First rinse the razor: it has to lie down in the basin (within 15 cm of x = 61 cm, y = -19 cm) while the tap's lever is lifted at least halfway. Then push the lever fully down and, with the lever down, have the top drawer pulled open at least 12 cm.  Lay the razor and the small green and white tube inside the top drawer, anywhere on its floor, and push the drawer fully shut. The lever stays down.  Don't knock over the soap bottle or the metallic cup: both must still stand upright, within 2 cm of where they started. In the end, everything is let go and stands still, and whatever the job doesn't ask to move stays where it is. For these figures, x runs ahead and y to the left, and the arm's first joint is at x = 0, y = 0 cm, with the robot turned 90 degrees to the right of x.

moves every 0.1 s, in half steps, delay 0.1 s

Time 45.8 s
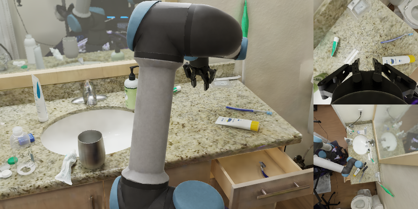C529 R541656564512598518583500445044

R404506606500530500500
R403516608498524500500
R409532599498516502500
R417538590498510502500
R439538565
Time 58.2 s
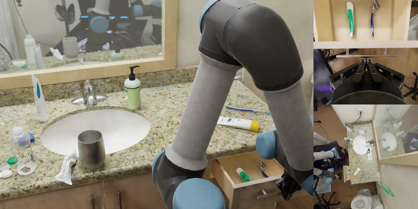C529 R604705461497599511596500528001

R479504582535500510499
R476506587537500510499
R475506591539500510499
R475504591541500511499
R475504591537500510499
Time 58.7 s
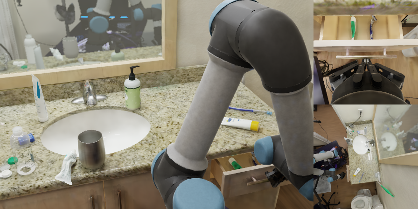C529 R599707479489592537596500528001

R473502589533500509499
R477502579519500505499
R480500572510500502499
R488500551
R491498533
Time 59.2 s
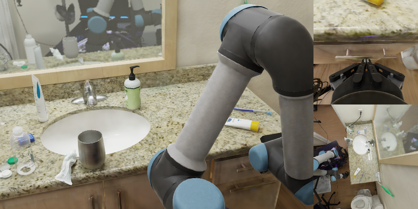C529 R594708497485583553596500528001

R495498517
R497498516
R500498514
R498498514
R498498514
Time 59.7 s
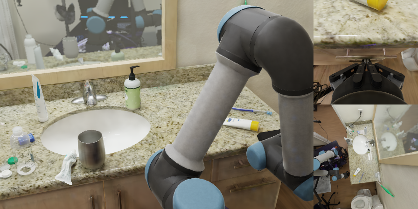C529 R592708501485583553596500528001

R498498514
R500498510
R501498506
R501498504
R501498504
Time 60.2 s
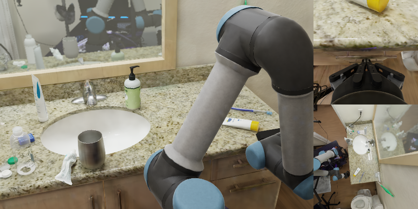C529 R592708502485583553596500528001

R501498504
R501498504
R501498504
R501498504
R507486481492500497499
R513474459483500495499
R509430445473500492499
R502396448467500491499
R492360460467498489540
R484350471469500489540
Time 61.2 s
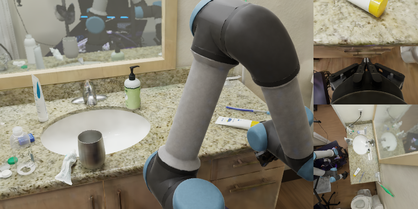C529 R593698494488591540596501528001

R481350479473500490540
R481358481475500492540
R486392486481500495540
R489420490486500496540
R497462495492500497534
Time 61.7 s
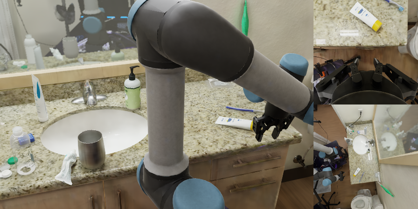C529 R589666488494598519596501528051

R498480498496500497522
R500496500500500498510
hold
hold
hold
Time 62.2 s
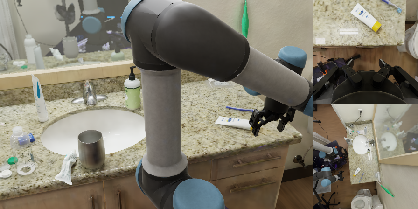C529 R589662488495599516596500528085

hold
hold
hold
hold
hold
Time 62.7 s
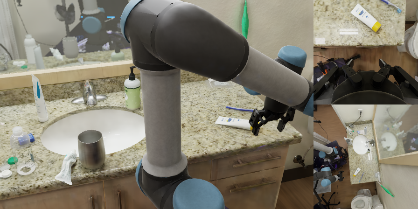C529 R589661488496599517596500528085

hold
hold
hold
hold
hold
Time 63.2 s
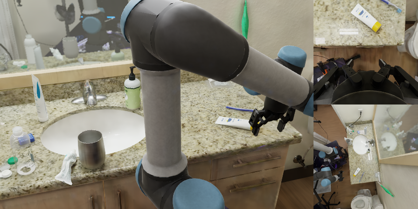C529 R589661488495599517596500528085

hold
hold
hold
hold
hold
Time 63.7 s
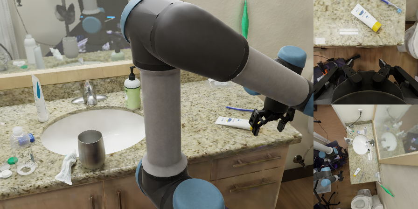C529 R589661488495599517596500528085

done
